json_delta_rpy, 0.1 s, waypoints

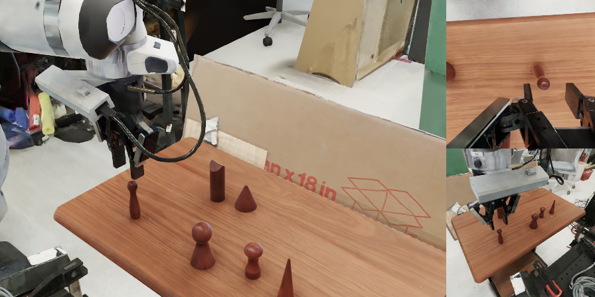R 493 198 106, 0 0 -100, -1 100 0, 42. Camera 74 -412 580, 62 59 -52, 69 -72 0

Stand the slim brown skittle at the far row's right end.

{"arm": {"position": {"x": 2.1, "y": 0.5, "z": 0.0}, "rotation": {"roll": 0.3, "pitch": -0.3, "yaw": 0.2}}}
